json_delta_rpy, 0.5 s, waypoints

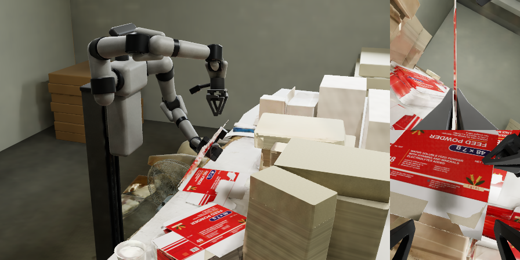R 424 -43 303, 9 -22 -97, -14 96 -23, 84. L 388 -17 142, 30 -82 49, -86 -1 51, 3. Camera 926 -1647 841, -33 88 -34, 94 35 0

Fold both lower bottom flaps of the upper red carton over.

{"right": {"position": {"x": 32.2, "y": -10.0, "z": -19.6}, "rotation": {"roll": 1.9, "pitch": 3.4, "yaw": 0.3}, "grip": 0.96}, "left": {"position": {"x": 0.0, "y": 0.0, "z": -0.1}, "rotation": {"roll": 0.1, "pitch": 0.0, "yaw": 0.0}, "grip": 0.00}}
